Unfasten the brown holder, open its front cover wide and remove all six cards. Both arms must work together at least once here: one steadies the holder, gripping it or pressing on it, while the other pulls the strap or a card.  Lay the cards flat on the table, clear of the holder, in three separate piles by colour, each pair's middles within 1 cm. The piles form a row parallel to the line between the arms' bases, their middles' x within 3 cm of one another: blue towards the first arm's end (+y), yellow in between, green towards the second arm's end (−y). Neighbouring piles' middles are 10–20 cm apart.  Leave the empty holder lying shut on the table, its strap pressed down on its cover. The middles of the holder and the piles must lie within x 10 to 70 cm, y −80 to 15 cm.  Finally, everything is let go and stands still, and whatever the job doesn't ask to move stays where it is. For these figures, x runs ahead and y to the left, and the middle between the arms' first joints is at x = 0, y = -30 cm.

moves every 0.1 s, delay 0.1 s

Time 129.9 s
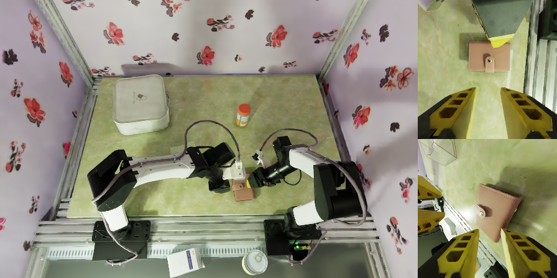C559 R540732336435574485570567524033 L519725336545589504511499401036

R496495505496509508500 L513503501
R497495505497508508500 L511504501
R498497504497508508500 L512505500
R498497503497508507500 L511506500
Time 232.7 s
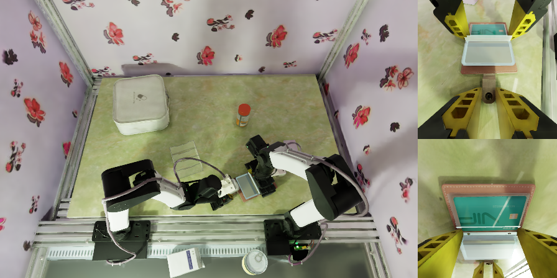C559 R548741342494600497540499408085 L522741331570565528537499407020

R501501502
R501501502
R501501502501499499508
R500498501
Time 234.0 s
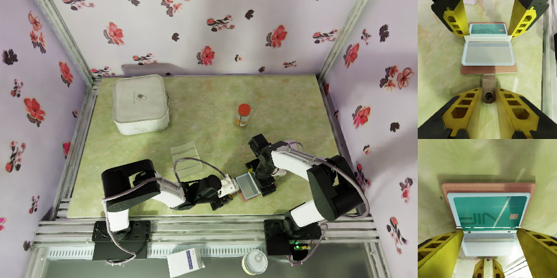C559 R547740342490599495540500408084 L522741331570565528537500407020

R488484496496499508500
R487484496496500508500
R486484495496500509500
R487485496496500508500
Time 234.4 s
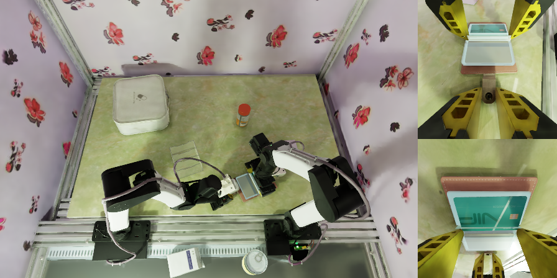C559 R546738341485599493540500408084 L522741331570565528537500407020

R487485496496500507500
R487485496496500506500
R486485495496500506500
R487485496497500505500
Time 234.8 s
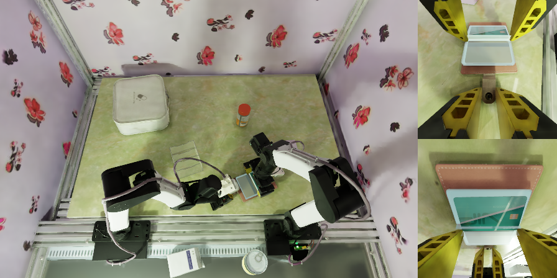C559 R544738340481598491540500408084 L522741331570566528537500407020

R489486497497500505500
R491486497498500504500
R491487497498500504500
R491487498498500503500
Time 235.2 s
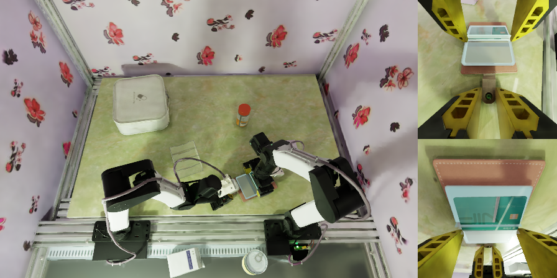C559 R543737340479597491540500408084 L522741331570566528537500407020

R492487498498500503500
R493489498
R495493498
R497496499
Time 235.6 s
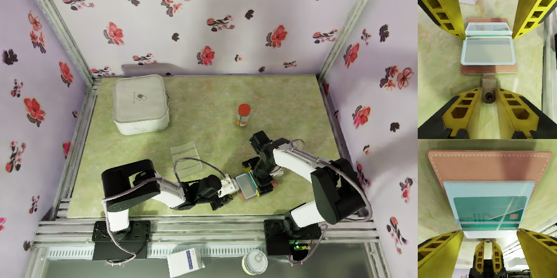C559 R542735340478597490540500408084 L522741331570566528537500407020

R497498499
R498499499
R498500499
R498500499
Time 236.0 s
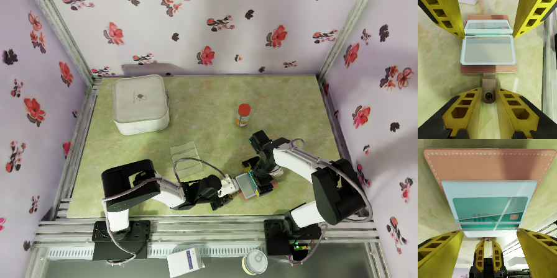C559 R542734340478597490540499408084 L522741331570566528537500407020

R498500499
hold
hold
hold
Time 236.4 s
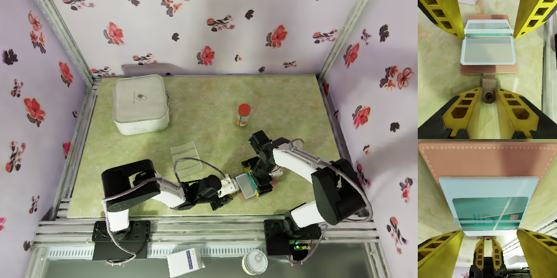C559 R541734340477597489540499408084 L522741331570566528537500407020

hold
R498499500500500501500
R495498499499500502500
R493498497499500503500
R494498498499500503500
R493498498499500503500
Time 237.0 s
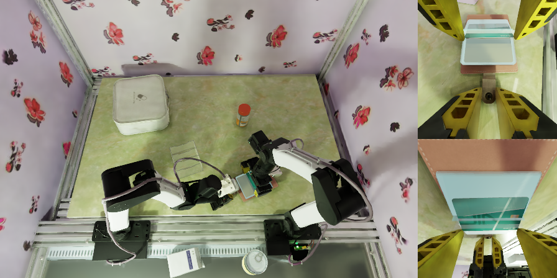C559 R540734339475596488540499408084 L522741331570566528537500407020

R493498498499500503500
R490497497499500504500
R491497498499500504500
R492498498499501503500
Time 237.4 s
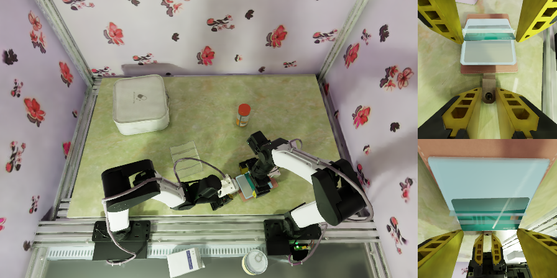C559 R537733338472595486541499409084 L522741331570566528537500407020

R492498499
R491499499500501502500
R493499500
R495500503502501500508
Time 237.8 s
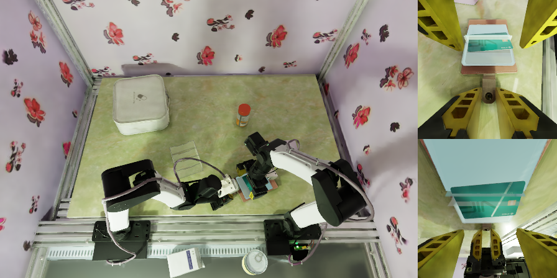C559 R535732336469594484541498409083 L522741331570565528537500407020

R495500504
R500500500500500500500
R500500500500500500508
R502500502
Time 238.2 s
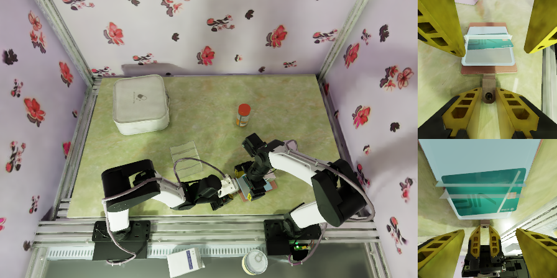C559 R533732334467593481541496409080 L522741331570565528537500407020

R503501503
R503501504
R504502505503500498500
R504502505503500498500
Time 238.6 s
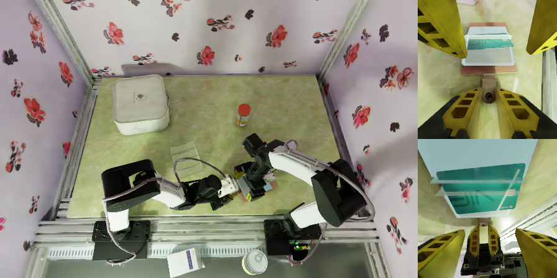C559 R532732333467592481541496409079 L522741331570565528537500407020

R509503508505499494514
R514505512507497491513
R518506514509496488507
R520506515510496487500
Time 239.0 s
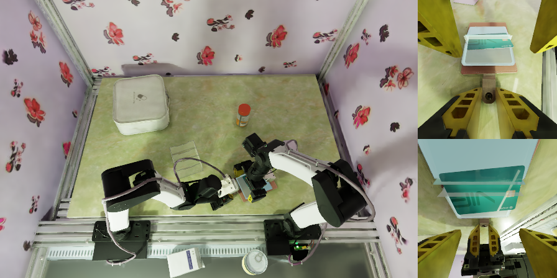C559 R533732334469593483542497409092 L522741331570565528537500407020

R519507513509496488500
R518507512508496488500
R517506512508496489500
R517506512508496489500
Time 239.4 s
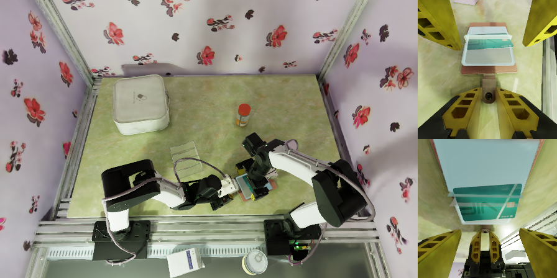C559 R537733336476596487543499410092 L522741331570565528537500407020

R515505510507496491500
R513506509505496492500
R512508509504497494500
R511507508504497494500
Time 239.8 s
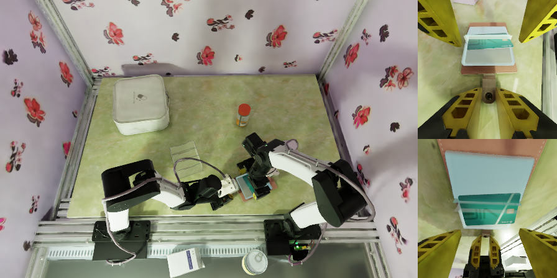C559 R538733337480597489545500411092 L522741331570565528537500407020

R510507507504498495500
R510507507503498495500
R509507506503499495500
R509507507503499495500
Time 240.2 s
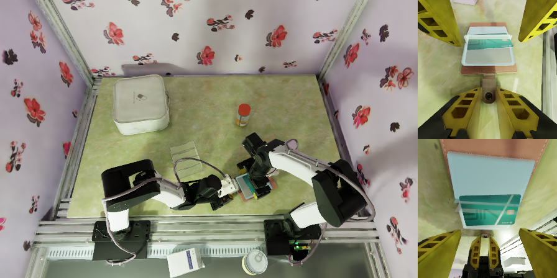C559 R538733337480597489546500411092 L522741331570565528537500407020

R509507506503499495500
R508506506503499495500
R506506504502500497500
R504505503
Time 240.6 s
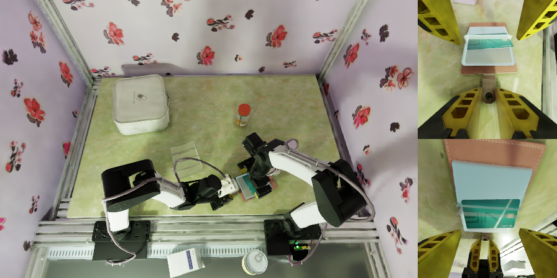C559 R540734339484598492547500412092 L522741331570565528537500407020

R502504501
R501503499
R500502498
hold
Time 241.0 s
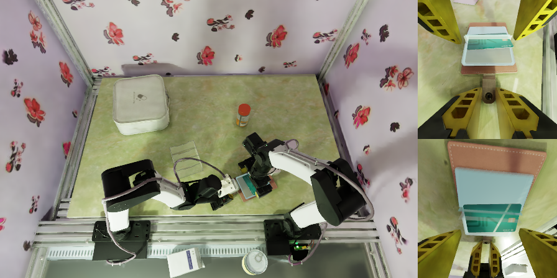C559 R541735339484599493547501412092 L522741331570565528537500407020

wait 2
R499500497498500501500
R499500495496500502500
R498502495496500502500
R498504495497500502500
R497505495
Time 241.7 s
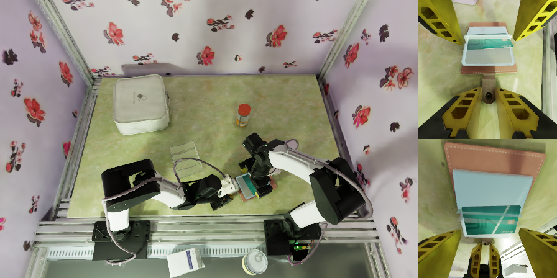C559 R541736339485599491547499412092 L522741331570565528537500407020

R497505497
R496504498
R495503499
R495502499
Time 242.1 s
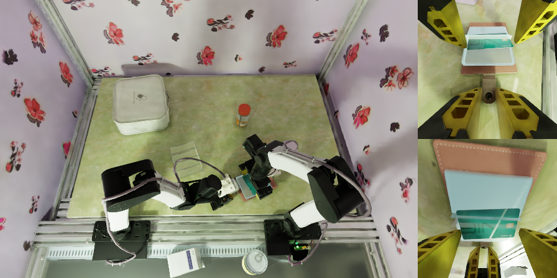C559 R541738338485599491547499412092 L522741331570565528537500407020

R495500499
R496500498
R496500498
R496499498
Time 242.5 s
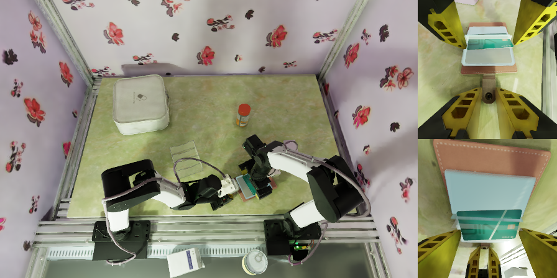C559 R541738339485598491547499412092 L522741331570565528537500407020

R496499498
R497499498
R497499498
R498500499
R499500499
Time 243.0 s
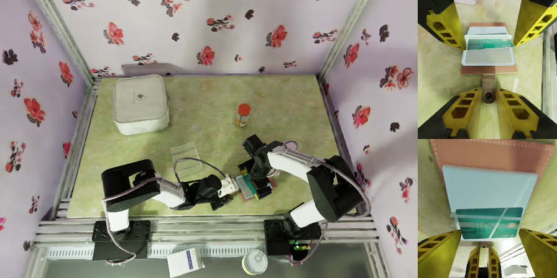C559 R540738338483598490547499412092 L522741331570565528537500407020

hold
hold
R500500500500499499495
R500501500500500499495
R500501501500500499493
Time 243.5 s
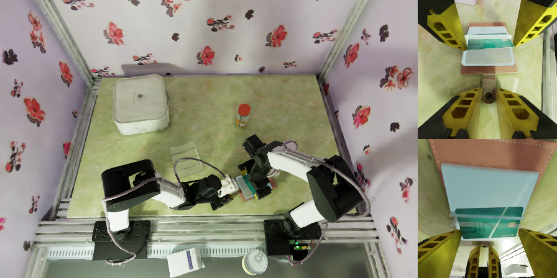C559 R540738338483598490547499412089 L522741331570565528537500407020

R500501500500500499493
R501500500500500499493
R501500499499500499493
R501500499499500499495
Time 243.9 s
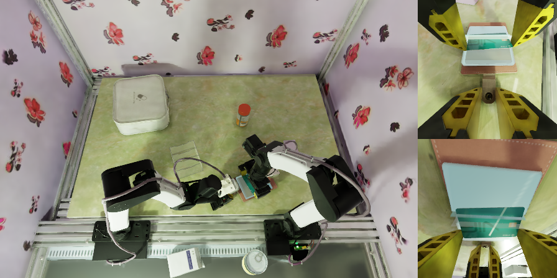C559 R540738339483598490547500412084 L522741331570565528537500407020

R500500500499502499495
R499499500500504499506
R499499500500505499500
R498499500500507499500
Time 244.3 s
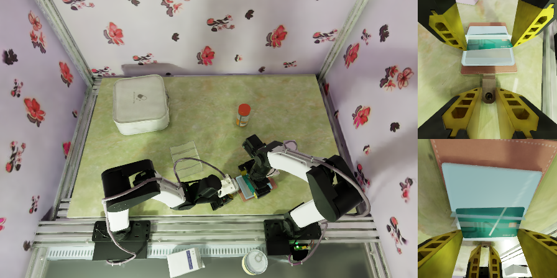C559 R540738339483598490546499411084 L522741331570565528537500407020

R497499500500507499500
R500500500500500500500
R500500500500500500500
hold
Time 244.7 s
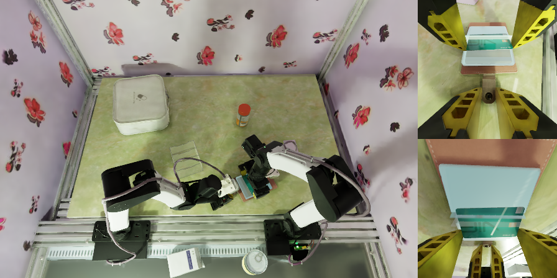C559 R540738338483598491543499410084 L522741331570565528537500407020

hold
R500499500501502500500
R500497501501504499500
R498497500501504499500
R496496500501505500500
R493495499501504500500
R492495498501503500500
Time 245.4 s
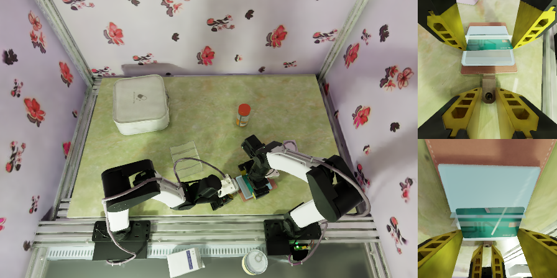C559 R539738338483598491541499409084 L522741331570565528537500407020

R490495498
R489494497
R488494497
R488493497500502502500
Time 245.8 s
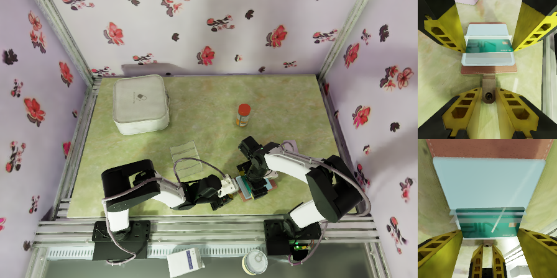C559 R538738338486599493541499409084 L522741331570565528537500407020

R488493497499502503500
R489493497499502504500
R489493497499502504500
R489493497499501504500
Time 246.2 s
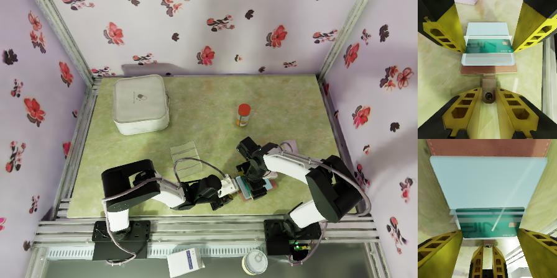C559 R538738338487599493540499408084 L522741331570565528537500407020

R489493497499501504500
R490493497499501504500
R490493498499501504500
R491494498499501504500
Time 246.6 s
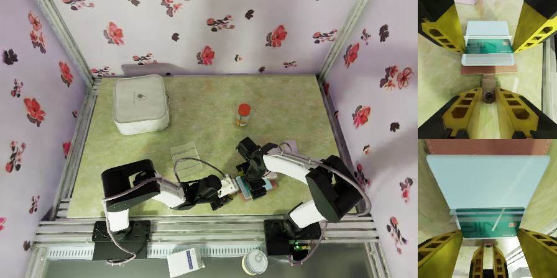C559 R537738337486599493540499408084 L522741331570566528537500407020

R493494499499500504500
R498496501
R501496503
R503497504
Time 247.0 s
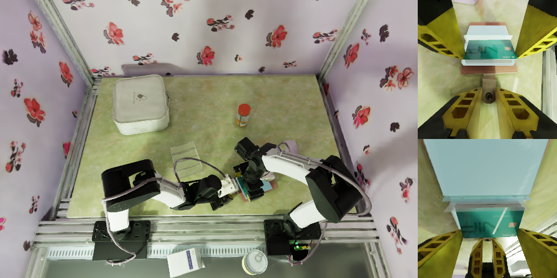C559 R534737336482598490540498408084 L522741331570565528537500407020

R504498504
R504500503
R503501503
R503501502
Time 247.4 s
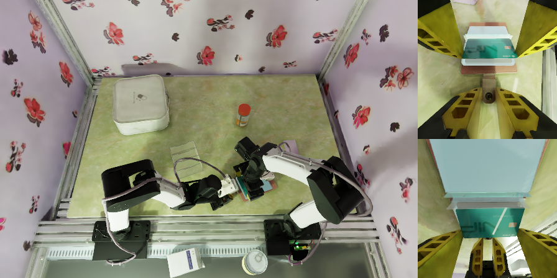C559 R534736336482598491540499408084 L522741331570565528537500407020

R502501502
R502501502
R502501502
R502501502
R502501502
R502501501
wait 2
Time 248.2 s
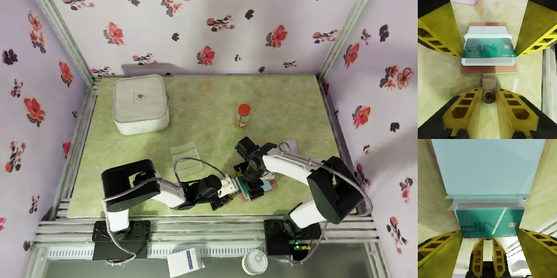C559 R534736337482598492540499408084 L522741331570565528537500407020

hold
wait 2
R499490503
R498480506500501499500
R509478516501503498500
